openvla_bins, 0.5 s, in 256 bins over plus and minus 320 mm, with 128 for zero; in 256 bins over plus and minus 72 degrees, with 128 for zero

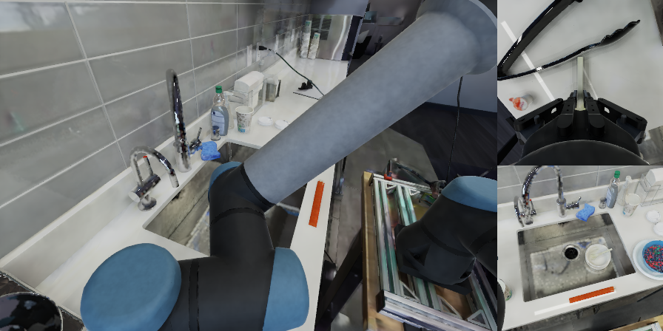R -112 332 359, -5 79 60, -68 -47 57, 13. Camera 698, 4 -80 -60

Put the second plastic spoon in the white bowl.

128 127 128 128 128 128 0
